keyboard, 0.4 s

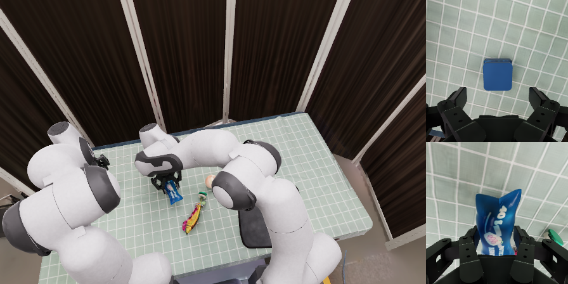R -199 1086 499, 17 92 -34, 90 -1 43, 48. L -524 1017 539, 1 100 0, -89 1 -45, 85. Camera 1160, -1 82 57, 100 1 0

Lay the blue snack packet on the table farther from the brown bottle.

-
